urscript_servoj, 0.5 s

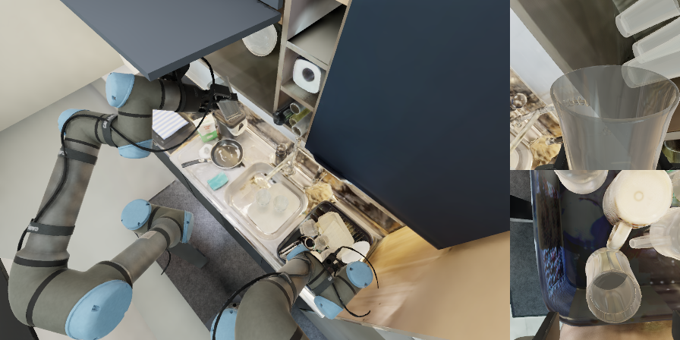R joints -96 -102 -134 -34 89 -93, 388 -435 190, 0 1 -100, 100 -5 0, 88. L joints -57 -50 -113 -62 50 -32, 436 180 741, 82 -23 -52, 33 -55 77, 61. Camera 114 -256 1300, 33 33 -88, 71 -70 0
servoj([-1.6669, -1.7853, -2.3444, -0.5991, 1.5479, -1.6175]) # right
rq_move(0) # right
servoj([-0.9891, -0.8808, -1.9681, -1.0867, 0.8689, -0.5532]) # left
rq_move(76) # left

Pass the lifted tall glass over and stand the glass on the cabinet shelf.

rq_move(1) # right
servoj([-0.8986, -1.1851, -1.9320, -0.5365, 1.0018, -0.1179]) # left
rq_move(193) # left
